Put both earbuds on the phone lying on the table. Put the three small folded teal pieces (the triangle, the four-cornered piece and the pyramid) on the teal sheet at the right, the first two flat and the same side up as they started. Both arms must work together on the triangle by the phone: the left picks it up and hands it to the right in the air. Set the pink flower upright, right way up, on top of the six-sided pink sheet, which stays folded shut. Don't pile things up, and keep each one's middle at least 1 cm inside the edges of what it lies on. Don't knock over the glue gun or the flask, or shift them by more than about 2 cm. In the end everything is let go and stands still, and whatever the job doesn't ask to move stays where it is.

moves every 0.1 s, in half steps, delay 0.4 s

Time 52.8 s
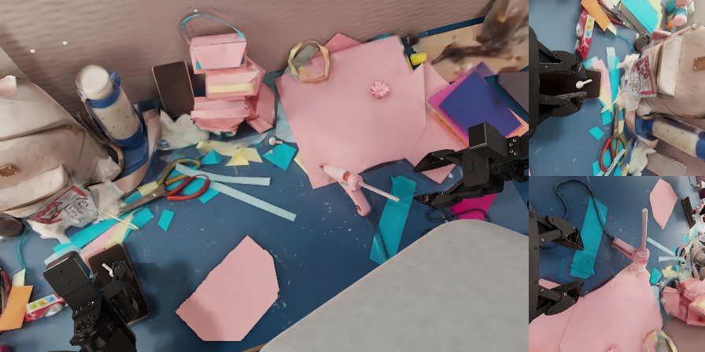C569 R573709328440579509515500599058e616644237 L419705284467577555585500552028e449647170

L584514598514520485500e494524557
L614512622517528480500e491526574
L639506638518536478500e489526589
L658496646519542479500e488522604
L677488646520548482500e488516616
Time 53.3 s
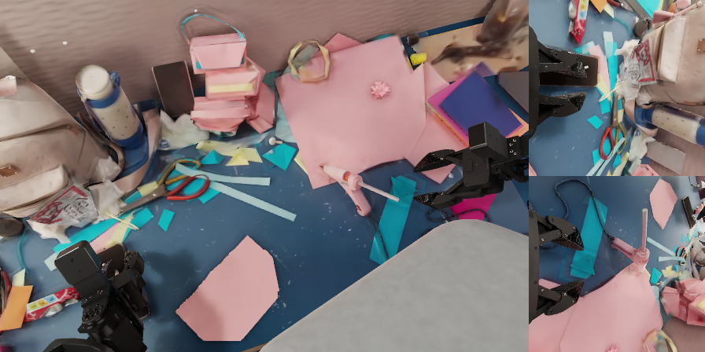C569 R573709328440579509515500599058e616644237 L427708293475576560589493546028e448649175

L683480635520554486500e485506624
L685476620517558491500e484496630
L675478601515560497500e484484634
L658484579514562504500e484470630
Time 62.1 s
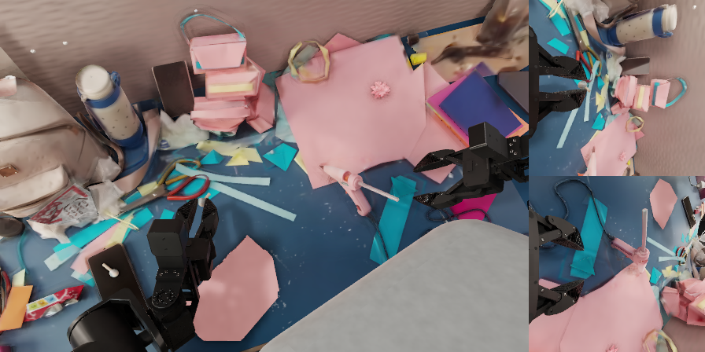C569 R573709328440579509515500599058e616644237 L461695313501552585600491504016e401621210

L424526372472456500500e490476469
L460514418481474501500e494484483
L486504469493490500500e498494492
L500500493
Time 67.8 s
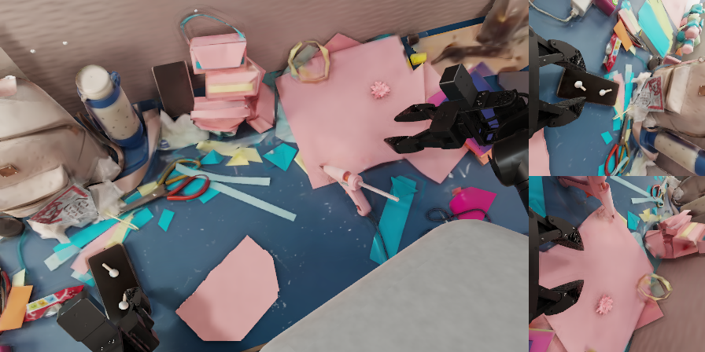C569 R563709365443575533553503585058e607645260 L425703269457576548575500566049e395610195

R506482541498512492500e486478540
R502490517e495490516
hold
hold
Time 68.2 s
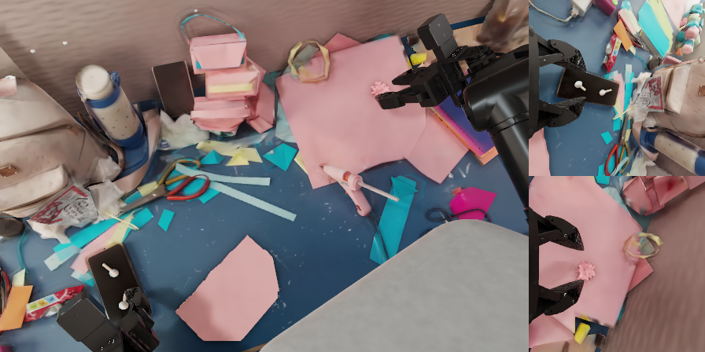C569 R563706386459581542573501569058e601639278 L425703269457576548575500566049e395610195

hold
hold
hold
hold
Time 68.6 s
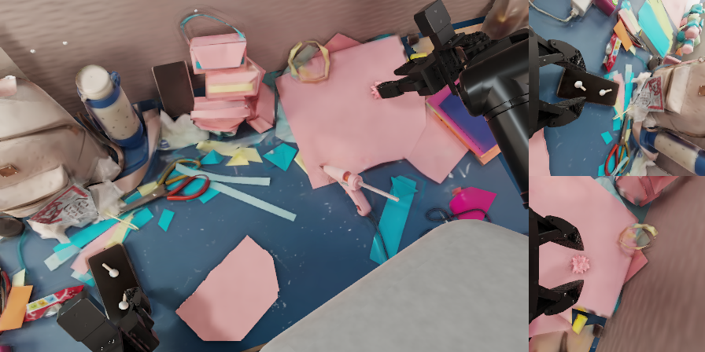C569 R563704390462582543575500566058e599637282 L425703269457576548575500566049e395610195

R496512502
R494524503
R487530502
R488520500
R493518500
R496522502
R497526498
R497520498
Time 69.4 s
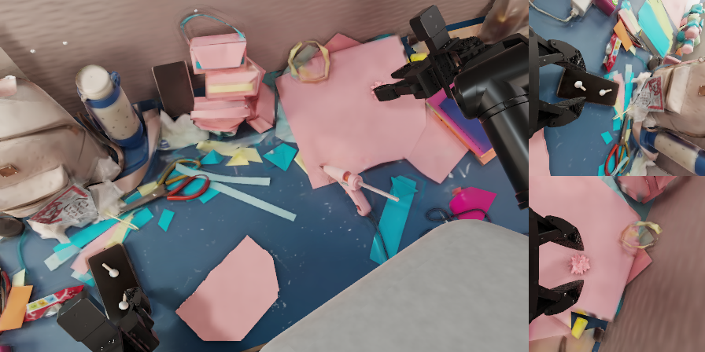C569 R563709391463582543575500566058e597637283 L425703269457576548575500566049e395610195

R496512500
R497510501
R496504500500500500491
R497500498500500500491
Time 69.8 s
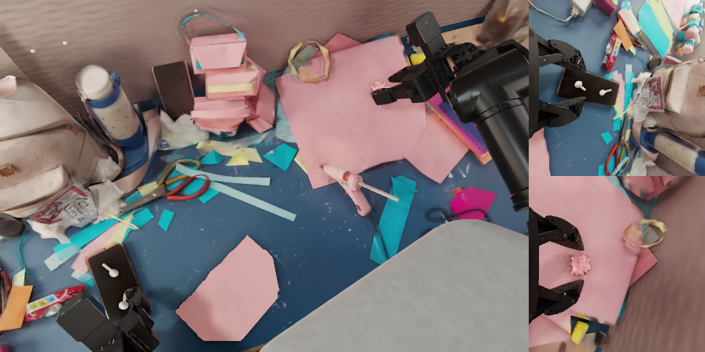C569 R562713391462582543575500566058e596637283 L425703269457576548575500566049e395610195

R497498498500500500485
R497498498500500500490
R499498497500500500486
R499498497502500501490
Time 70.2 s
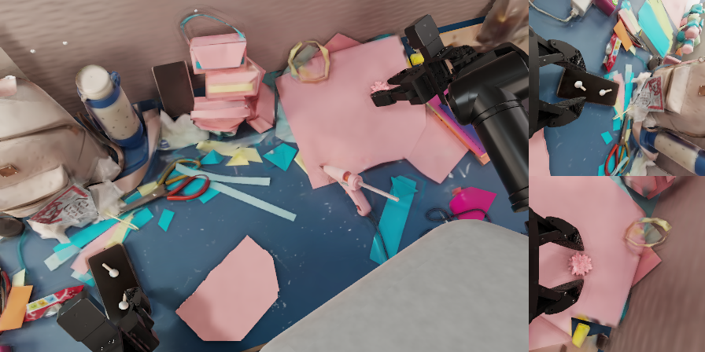C569 R563714391463582543575500566054e595637283 L425703269457576548575500566049e395610195

R501498498502500501486
R501500498500500500486
R500498500500500500487
hold
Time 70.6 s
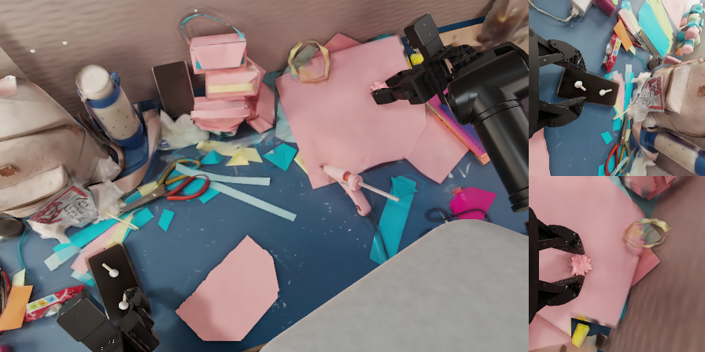C569 R562714391463582543575500566041e596638283 L425703269457576548575500566049e395610195

R497492501
R499486502
R500478500
R502472501
R499468502
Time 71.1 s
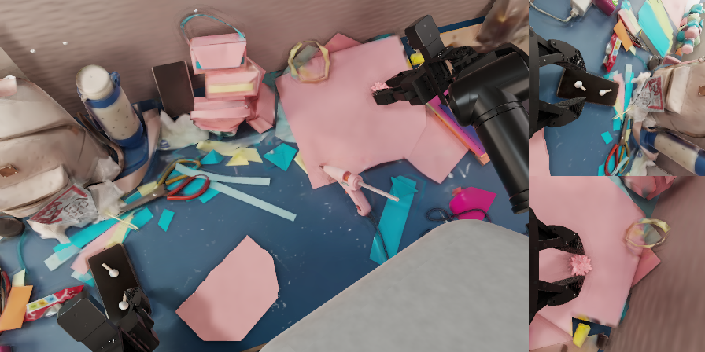C569 R562713390463582543575500566041e596638282 L425703269457576548575500566049e395610195

R500470500
R497482501
R500494500
hold
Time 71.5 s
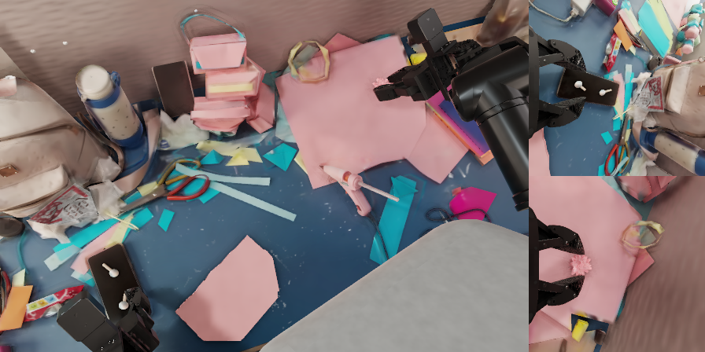C569 R563709390463582543575499566041e597637282 L425703269457576548575500566049e395610195

hold
R489500496500496500490e500500500
R456500484501488498490e498502496
R412500464503478495490e494506494
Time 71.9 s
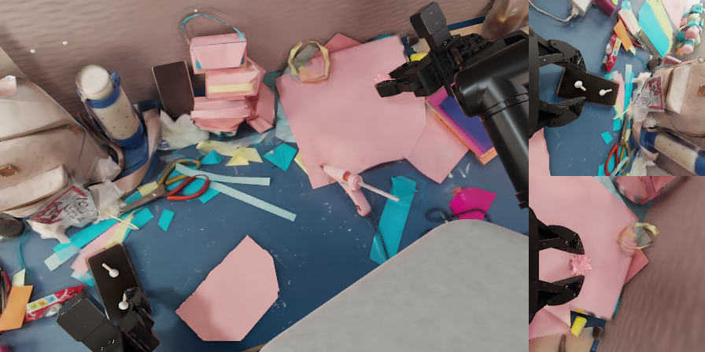C569 R562706391463582544575499566041e598637282 L425703269457576548575500566049e395610195

R370504437503466490490e492512490
R337510406503456490490e488514488
R312514371504448493490e489516484
R300520327501444494490e489518480
R306522289499440495490e487520479
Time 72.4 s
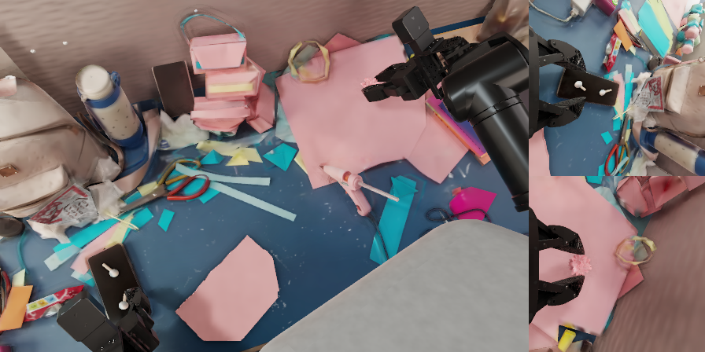C569 R551705386461582541568496573041e597638282 L425703269457576548575500566049e395610195

R319516259497438501490e488520477
R345512242494440503490e494518475
R381506237491444504490e493516477
R411496253492452505490e494514478
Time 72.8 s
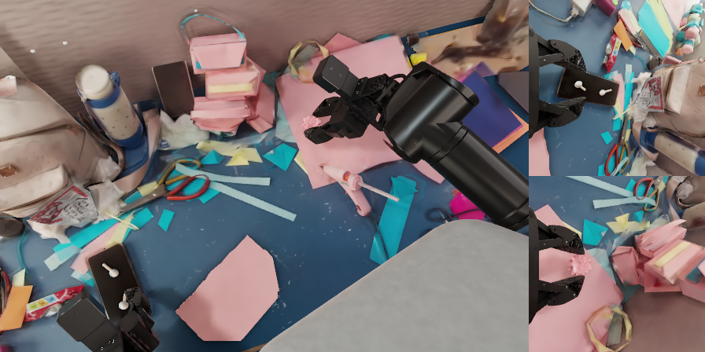C569 R515708358453584527538491592041e595641279 L425703269457576548575500566049e395610195

R439490283491460507490e497512482
R464488333492468505490e496508486
R484492400495482501490e498506492
R493496461497492501490e498502496
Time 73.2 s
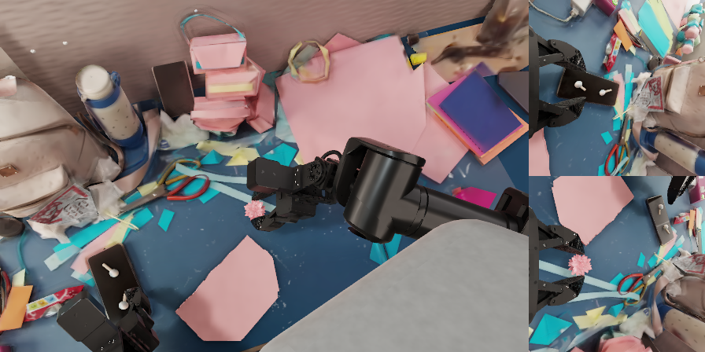C569 R486709309445584503499495600041e594644274 L425703269457576548575500566049e395610195

R496498491
hold
hold
hold
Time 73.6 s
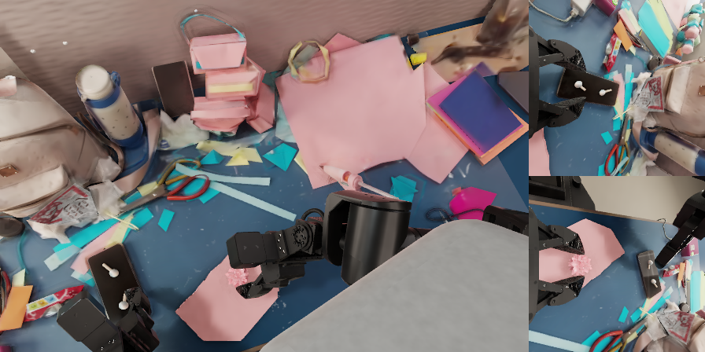C569 R480708280444582489481500598041e594645272 L425703269457576548575500566049e395610195

R498512499
R498524499
R501532498
R501522498
R501518498
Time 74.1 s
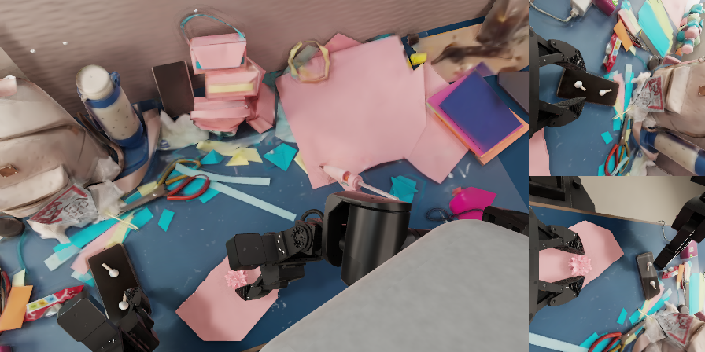C569 R480708280444582489480500598041e594646272 L425703269457576548575500566049e395610195

R500520500
R500518500
R500512500
R500504500500502500514
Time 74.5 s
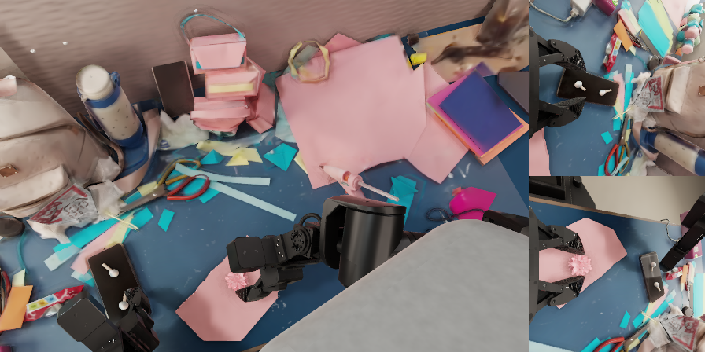C569 R480712280444582489480500598041e594646271 L425703269457576548575500566049e395610195

hold
hold
R496496502502500501495
R496496502502500501492
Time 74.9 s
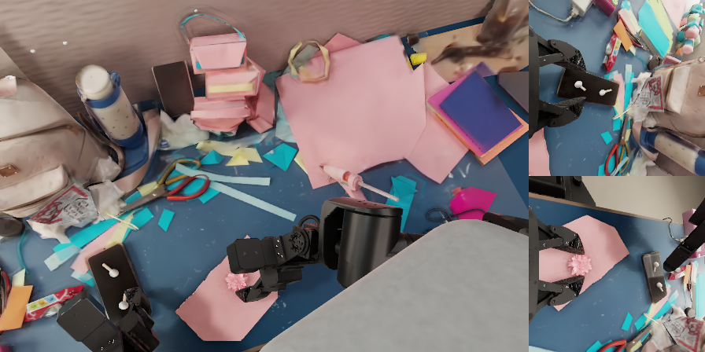C569 R480715280444582489480500598041e593646270 L425703269457576548575500566049e395610195

R497498501500500500493
hold
hold
hold
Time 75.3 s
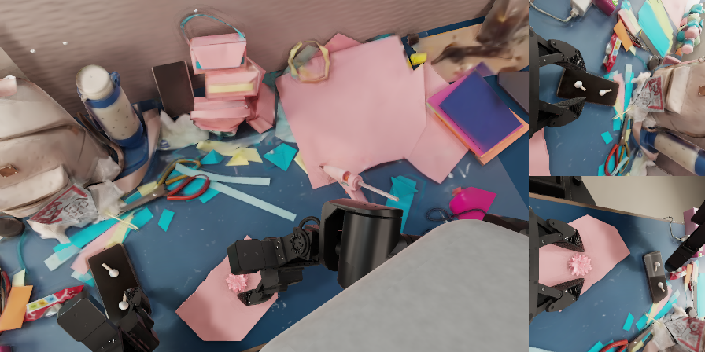C569 R480715280444582489481500598049e594647270 L425703269457576548575500566049e395610195

hold
R502500501500500500511
R502502501500500500511
R500502500500500500509
R503502499
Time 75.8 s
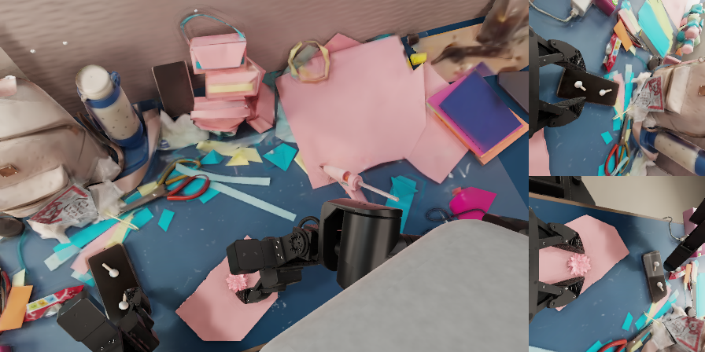C569 R479715280444582489481500598045e593647270 L425703269457576548575500566049e395610195

hold
hold
hold
R500496500
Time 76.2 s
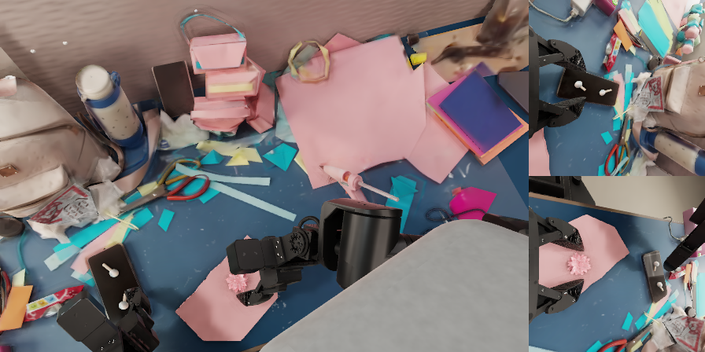C569 R479715280444582489481500598055e593647270 L425703269457576548575500566049e395610195

R500494500
R500484500
R499474502
R500468504502500501508
R504468505502500501508
R507468504499500502507
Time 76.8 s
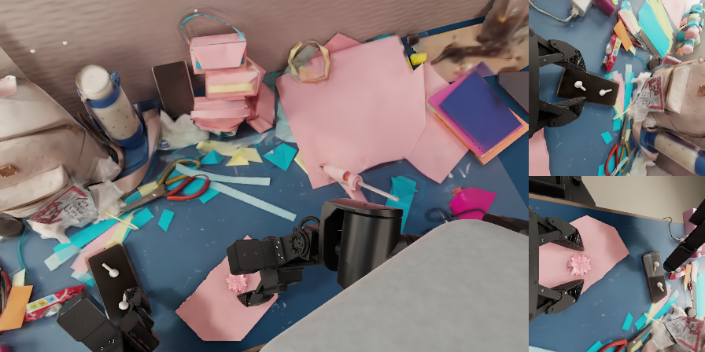C569 R480714279444582489481500598056e593646270 L425703269457576548575500566049e395610195

R503478506
R502478508
R505474503
R504468505
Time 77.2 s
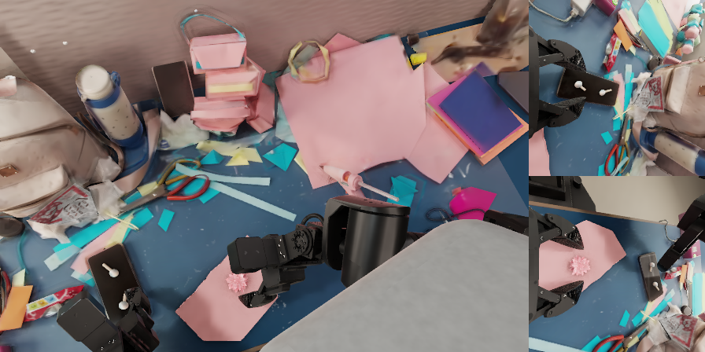C569 R481709279444582489481500598062e594646271 L425703269457576548575500566049e395610195

R504478505
R501490505
hold
hold
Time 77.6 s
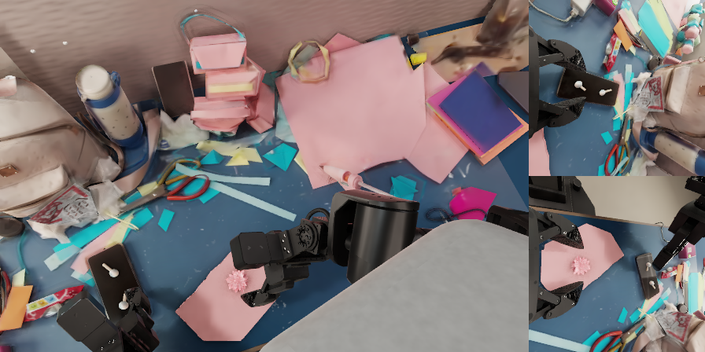C569 R482705279444582488481501598064e595645272 L425703269457576548575500566049e395610195

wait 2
R500504528504506498500e494500506
R504514595506522494500e484498511
R518522678508544491500e470498519
R542524736508562486500e460496525
R567520746502570485500e452494530
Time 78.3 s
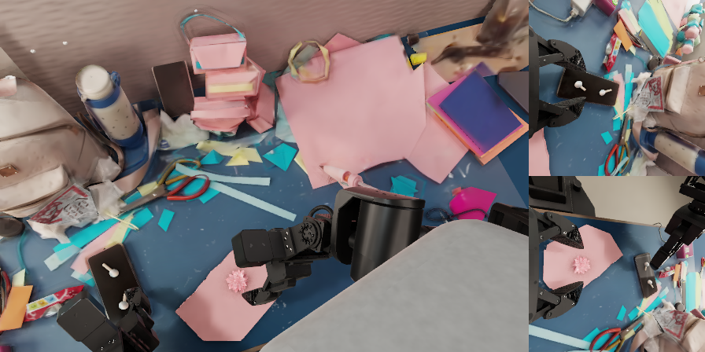C569 R482703281444582489481500598064e595645273 L425703269457576548575500566049e395610195

R584516721495570488500e452492530
R589516676492564490500e459490527
R576518619490552494500e467492520
R546512564492532498500e479494513
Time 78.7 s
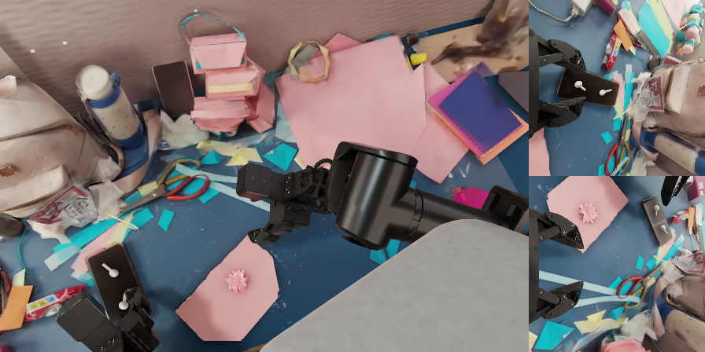C569 R489708317451587510514496599064e590644276 L425703269457576548575500566049e395610195

R517506522496512500500e490498506
hold
hold
hold
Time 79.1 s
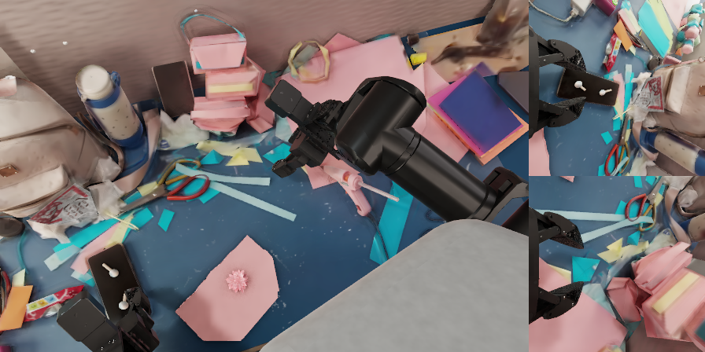C569 R505711348464590523552499585064e582642281 L425703269457576548575500566049e395610195

hold
hold
hold
R498506499
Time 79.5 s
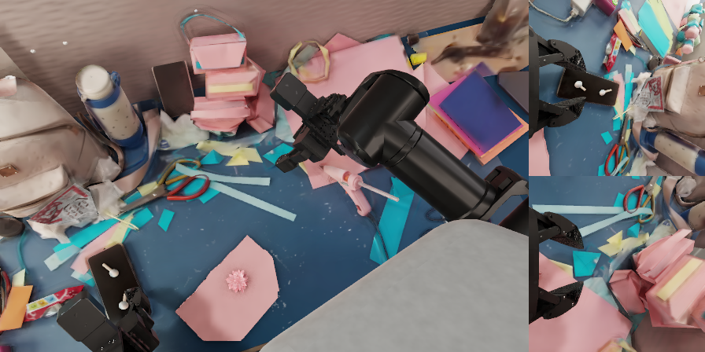C569 R506711350464591523555500584064e582642281 L425703269457576548575500566049e395610195

R498512499
R499516497
R501520494
R500518493
R500516493
R499514495
R500514496
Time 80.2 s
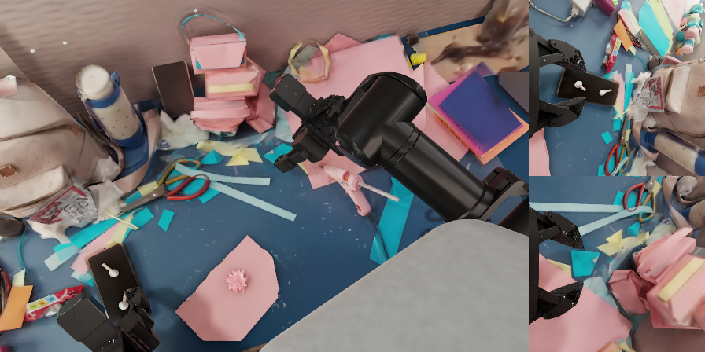C569 R506713350464590524555500584064e581642281 L425703269457576548575500566049e395610195

R500514496e506496506
R500514496e508494507
R504512500
R504510500
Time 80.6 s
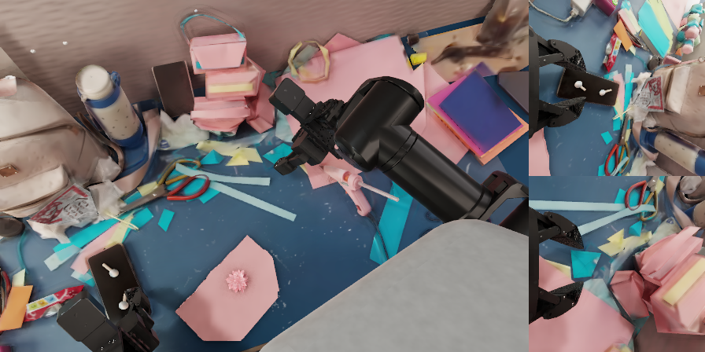C569 R506715350464590523555500584064e581643281 L425703269457576548575500566049e395610195

R503512499
R504512498
R504514498
R502514497
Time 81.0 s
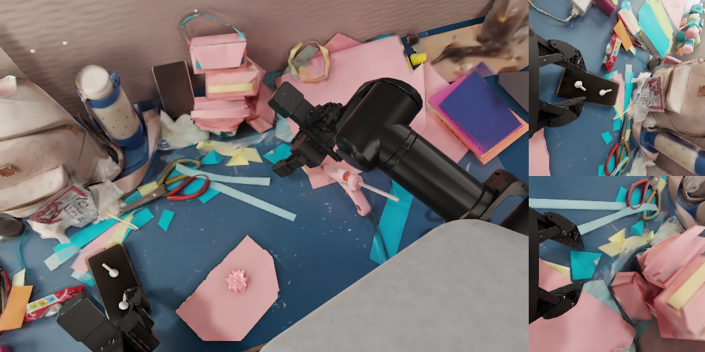C569 R505718349464590523555500584064e582642281 L425703269457576548575500566049e395610195

R503512495
R501510494
R504510493
R504510493
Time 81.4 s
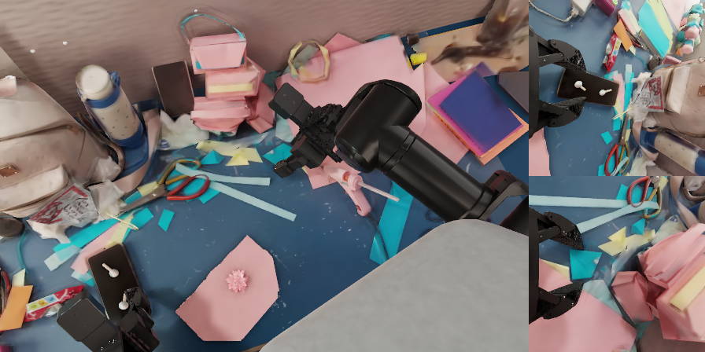C569 R505719350464590524555500584064e582642281 L425703269457576548575500566049e395610195

R504510493
R505510491
R505510491
R505510491
R504510493
R504510493
R505510491
R505510491
R505510491
R505510491
R505506491
R506502490
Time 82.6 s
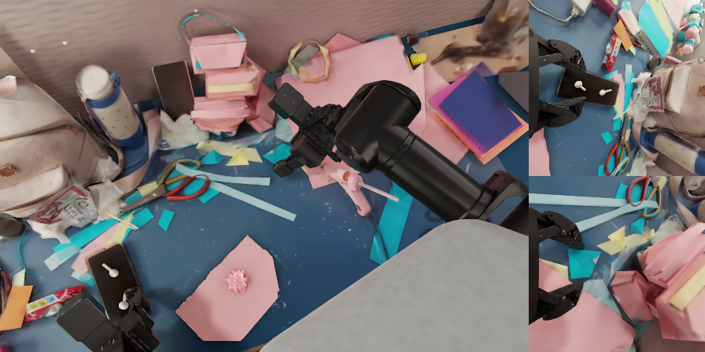C569 R505719350464590524555500584065e581643281 L425703269457576548575500566049e395610195

R506500490498502499495
R504500493498502499495
R502500497498500499493
R502500497498500499494
R500500496500500500493
R500500496500500500495
R502502497500500500493e508494507
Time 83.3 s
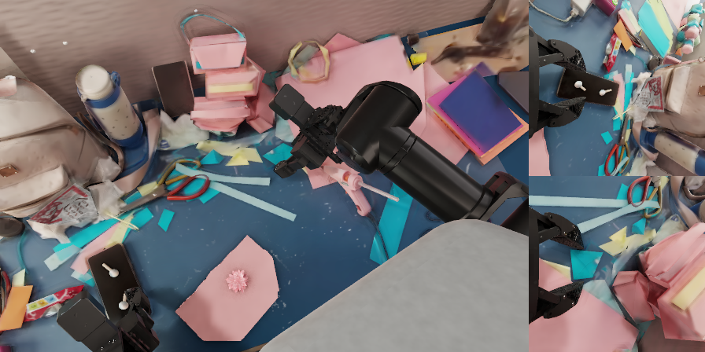C569 R506719349465590524555500583062e582643281 L425703269457576548575500566049e395610195

R501502498500500500494e508494507
R501502498498498499495
R501502498498500499505
hold
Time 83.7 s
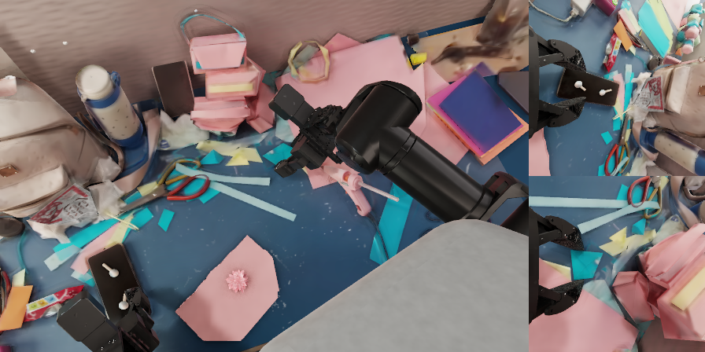C569 R506719349465590524556500583057e582643281 L425703269457576548575500566049e395610195

R504502498
R504502498
hold
hold
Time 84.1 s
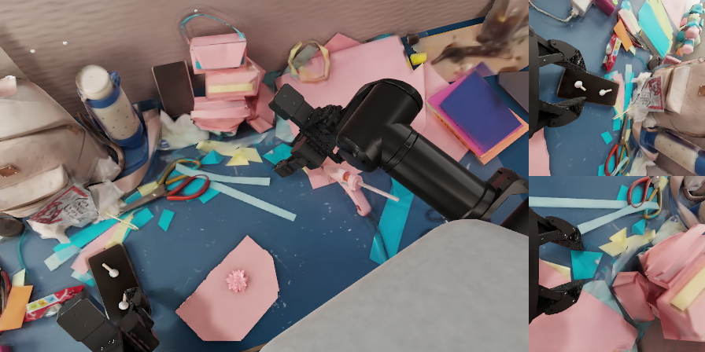C569 R506719349465590524555500583056e583642282 L425703269457576548575500566049e395610195

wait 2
R501500498500500500508
hold
R501498498
R502494501
R499482502
R498470503
R492460509
R491454516
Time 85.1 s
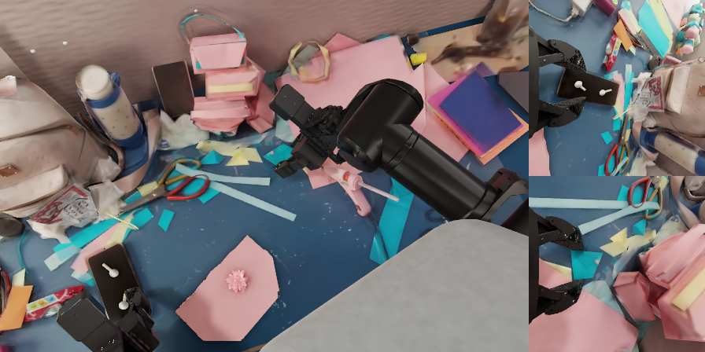C569 R506719349465591523555500583057e583642281 L425703269457576548575500566049e395610195

R490452517e507484520
R490452517e507484520
R492462518506498501500
R488474516
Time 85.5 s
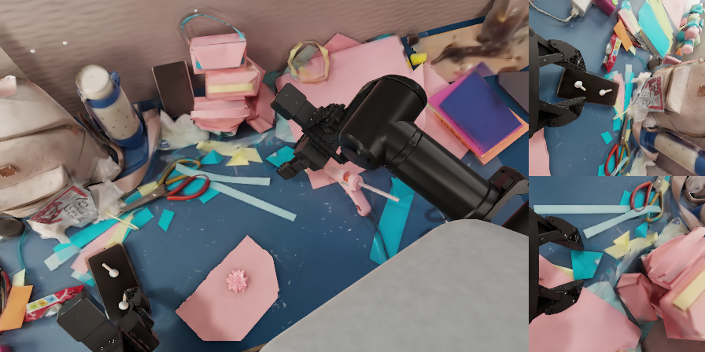C569 R507716347466592521556501583057e583642282 L425703269457576548575500566049e395610195

R489482515
R490484513
R491486511
R489486510
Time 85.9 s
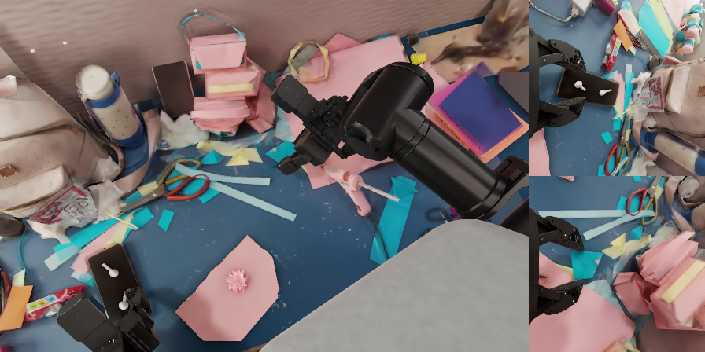C569 R507711347466591522555501583057e584640284 L425703269457576548575500566049e395610195

R489486510
R492488509
R494492506
R496496502
hold
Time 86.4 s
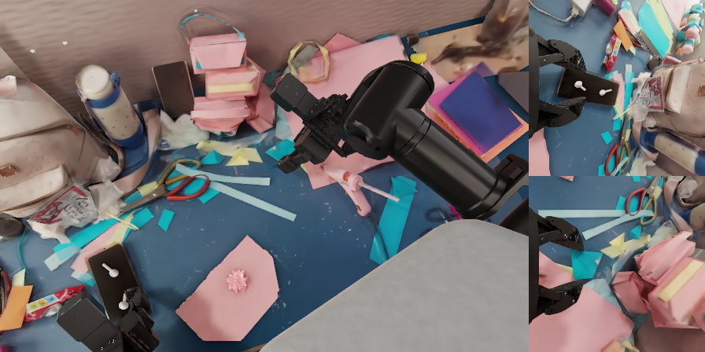C569 R507710348466591523555500583057e584640284 L425703269457576548575500566049e395610195

hold
hold
hold
R500498500501504503500e501504494
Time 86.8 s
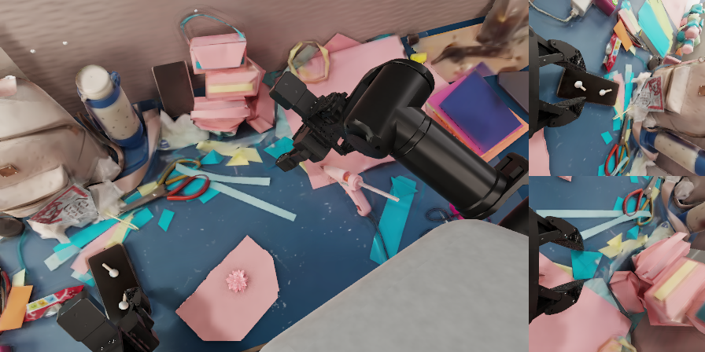C569 R506709349465591523555500584057e585640284 L425703269457576548575500566049e395610195

R504496500501510510500e513514478
R515496497501516519500e526526455
R542492504503526523500e539536434
R575488514506536522500e549536417
R606484521509542519500e556532405
R639480524512546514500e561524397
R666476521514548508500e563514393
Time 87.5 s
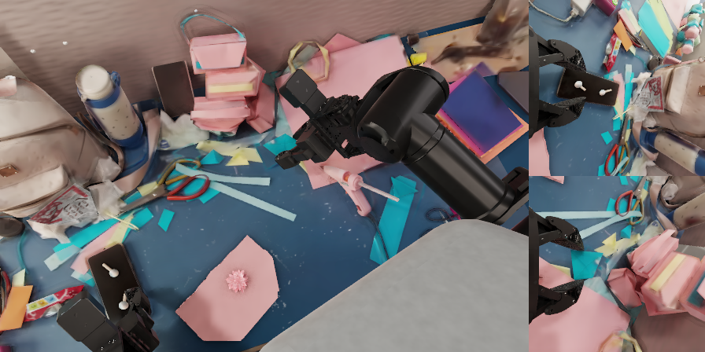C569 R507707350459586528562504579057e588643278 L425703269457576548575500566049e395610195

R675472515515544502500e559504400
R664472506514538496500e552496412
R633476499512530495500e540492433
R583484498506518497500e525492457
